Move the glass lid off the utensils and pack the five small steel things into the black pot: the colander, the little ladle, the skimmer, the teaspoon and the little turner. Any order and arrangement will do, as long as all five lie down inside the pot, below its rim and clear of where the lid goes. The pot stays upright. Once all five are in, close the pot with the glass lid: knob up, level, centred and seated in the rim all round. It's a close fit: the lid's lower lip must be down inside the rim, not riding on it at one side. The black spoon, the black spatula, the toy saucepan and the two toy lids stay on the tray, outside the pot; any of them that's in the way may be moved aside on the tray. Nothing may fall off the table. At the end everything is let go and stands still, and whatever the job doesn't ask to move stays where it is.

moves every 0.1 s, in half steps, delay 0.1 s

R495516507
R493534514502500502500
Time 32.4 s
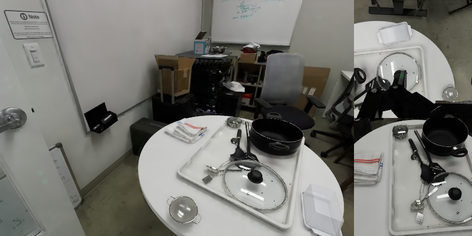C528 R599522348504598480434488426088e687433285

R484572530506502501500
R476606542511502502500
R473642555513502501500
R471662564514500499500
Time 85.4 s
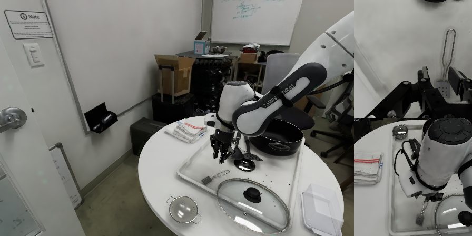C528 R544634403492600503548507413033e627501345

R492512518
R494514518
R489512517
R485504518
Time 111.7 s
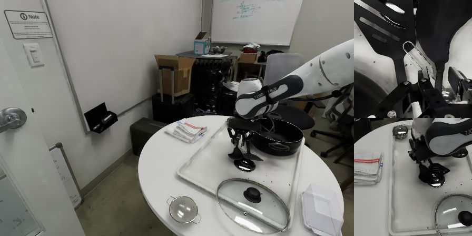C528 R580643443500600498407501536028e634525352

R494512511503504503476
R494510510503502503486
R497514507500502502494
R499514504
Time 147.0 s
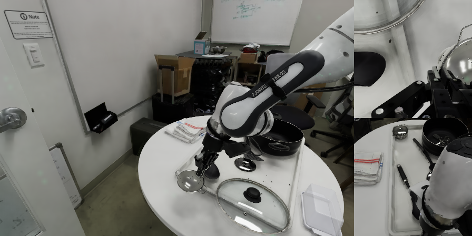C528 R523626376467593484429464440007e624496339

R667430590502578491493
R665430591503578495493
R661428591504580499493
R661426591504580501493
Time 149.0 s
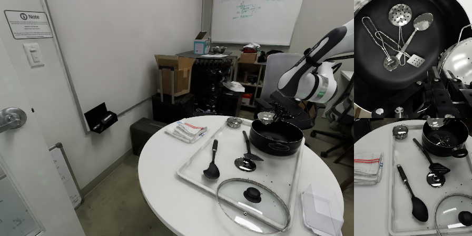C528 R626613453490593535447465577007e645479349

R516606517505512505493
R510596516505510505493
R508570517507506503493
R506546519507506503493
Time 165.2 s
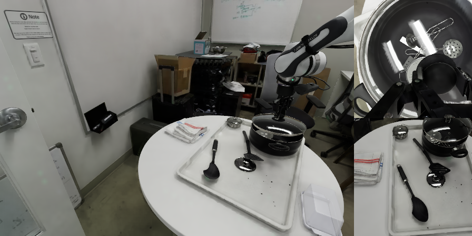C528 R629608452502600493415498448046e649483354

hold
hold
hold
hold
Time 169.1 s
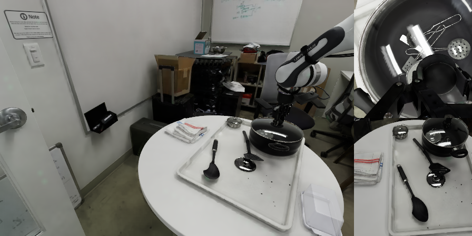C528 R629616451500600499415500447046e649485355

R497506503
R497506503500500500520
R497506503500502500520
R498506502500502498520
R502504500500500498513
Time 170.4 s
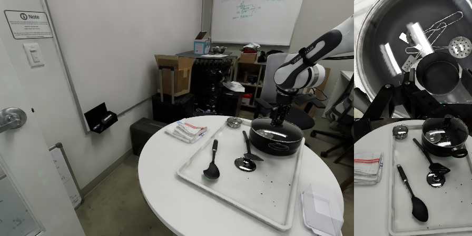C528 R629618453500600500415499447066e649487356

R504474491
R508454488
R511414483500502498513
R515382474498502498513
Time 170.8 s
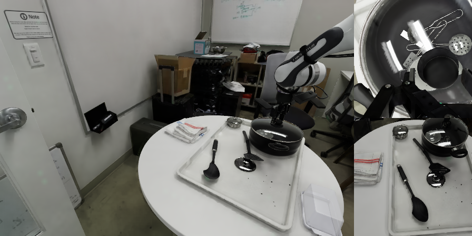C528 R629614454499600501415500447068e649485355

R514370468495502497517
R512372462495500497508
R510404463495500497508
R511436465
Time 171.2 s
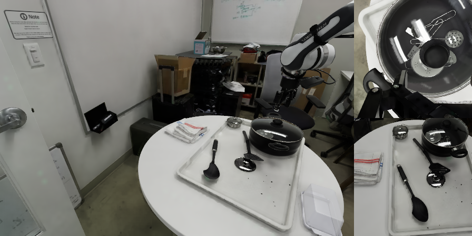C528 R630596454499600502415500447086e651475350

R510472469495500497500
R509494476
R506504480
R504506483
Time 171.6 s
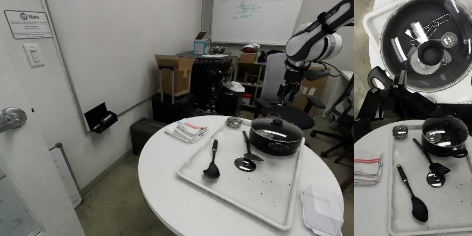C528 R631590452499600501415500447087e652469347

R503502487
R502500489
R501498494
R501496496
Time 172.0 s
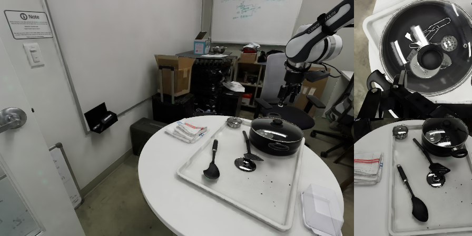C528 R631591450501600500415501447087e652469347

R500496498
hold
hold
hold
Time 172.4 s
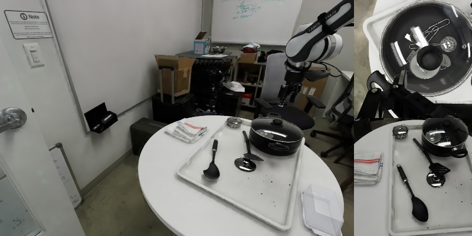C528 R631590450501600500415501447087e652469347

hold
hold
hold
hold
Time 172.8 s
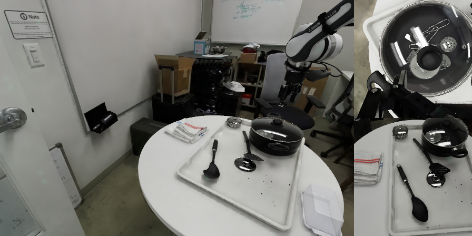C528 R631590450501600500415500447087e652469347

hold
hold
hold
hold
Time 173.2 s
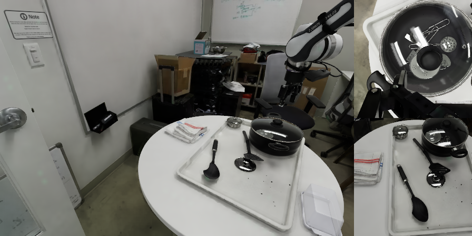C528 R631590450501600500415500447087e652469347

hold
hold
hold
hold
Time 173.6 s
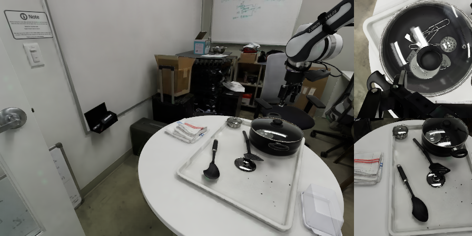C528 R631590450501600500415500447087e652469347

done
